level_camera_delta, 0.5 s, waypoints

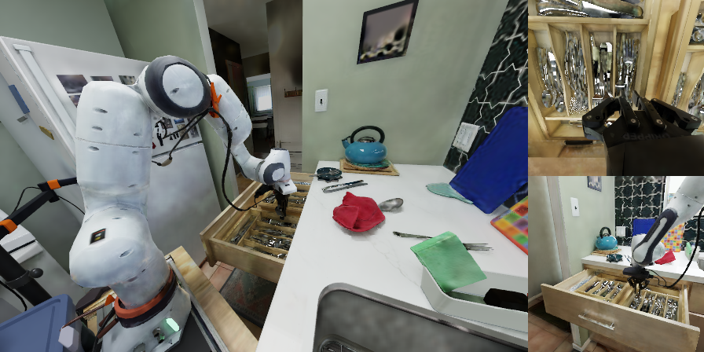R 47 513 637, -1 100 -1, 42 1 91, 24. Camera 396, -4 41 91, 100 10 0

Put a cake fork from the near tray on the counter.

R500543500500499500501
